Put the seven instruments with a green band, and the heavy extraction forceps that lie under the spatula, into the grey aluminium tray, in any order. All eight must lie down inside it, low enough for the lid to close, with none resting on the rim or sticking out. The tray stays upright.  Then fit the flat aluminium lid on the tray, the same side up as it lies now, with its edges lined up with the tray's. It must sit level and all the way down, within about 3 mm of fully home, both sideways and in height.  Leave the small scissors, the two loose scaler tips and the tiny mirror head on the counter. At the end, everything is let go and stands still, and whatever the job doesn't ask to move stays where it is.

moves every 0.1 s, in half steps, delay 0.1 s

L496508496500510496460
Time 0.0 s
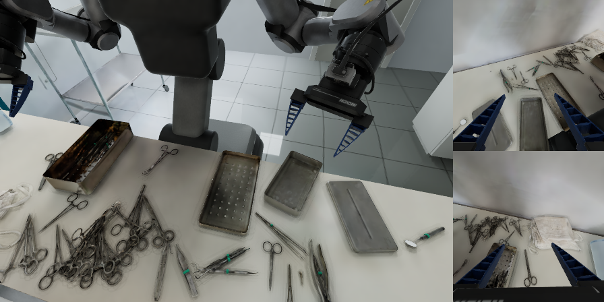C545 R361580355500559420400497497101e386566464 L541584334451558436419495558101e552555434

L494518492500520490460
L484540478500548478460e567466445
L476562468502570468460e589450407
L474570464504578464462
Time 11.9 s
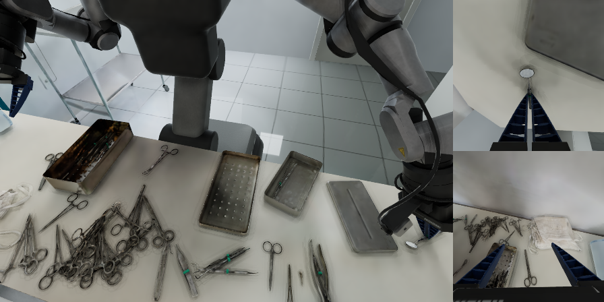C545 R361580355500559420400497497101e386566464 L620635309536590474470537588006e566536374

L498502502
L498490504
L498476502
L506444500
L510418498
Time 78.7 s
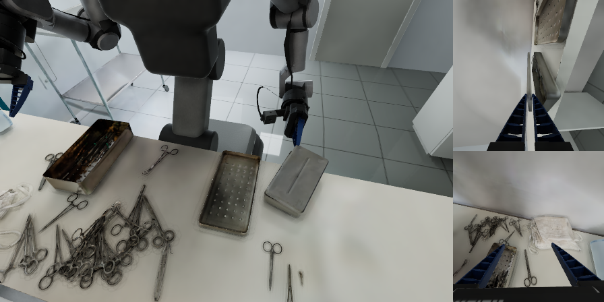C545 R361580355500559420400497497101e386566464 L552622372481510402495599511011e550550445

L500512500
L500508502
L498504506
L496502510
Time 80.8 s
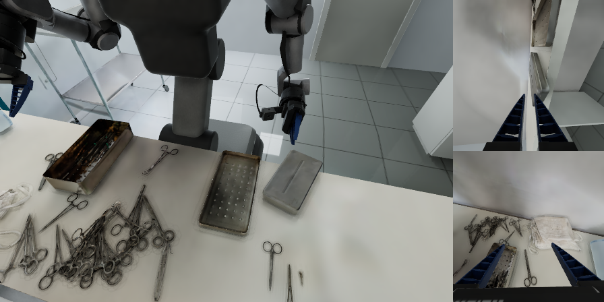C545 R361580355500559420400497497101e386566464 L552624381480510402494599511018e547553444

L509482544
L508460536500500500532
L506440522500500500532
L506448512500498498519
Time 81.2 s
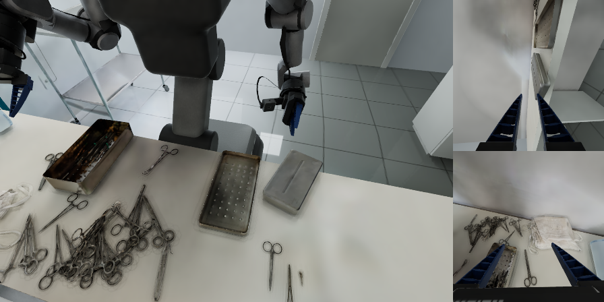C545 R361580355500559420400497497101e386566464 L553618388480509402494599511038e547550448

L506468506
L504484502
L504494500
L504498500
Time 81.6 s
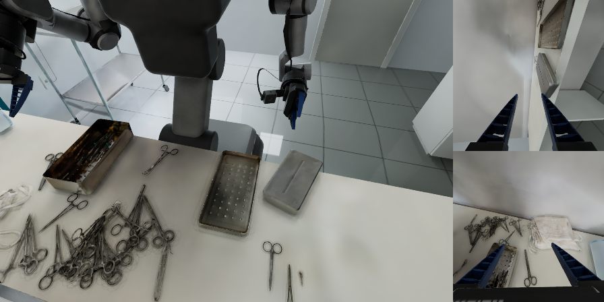C545 R361580355500559420400497497101e386566464 L553612389481509402494599511049e549542452

L504498500
L504498500
L504498500
hold
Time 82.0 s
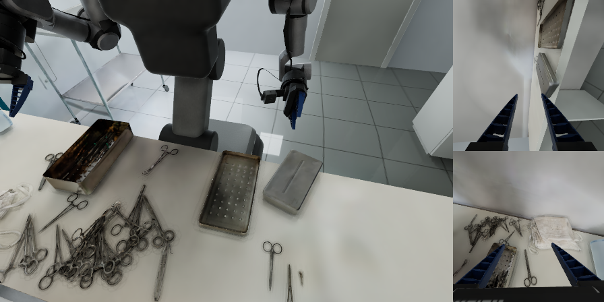C545 R361580355500559420400497497101e386566464 L553612389481509402494599511049e549542452

hold
hold
hold
hold
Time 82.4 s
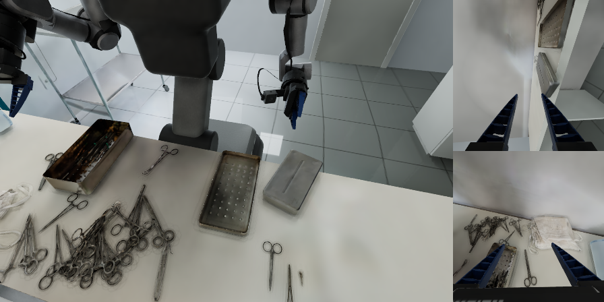C545 R361580355500559420400497497101e386566464 L553612389481509402494599511049e549542452

hold
hold
hold
hold
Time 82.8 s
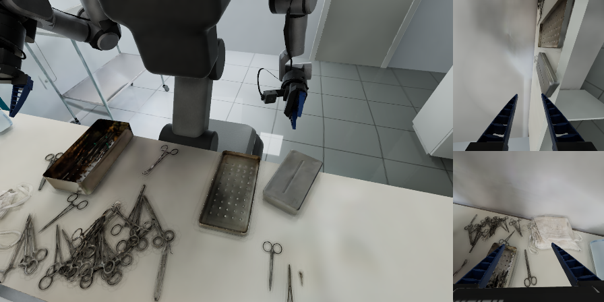C545 R361580355500559420400497497101e386566464 L553612389481509402494599511049e549542452

done
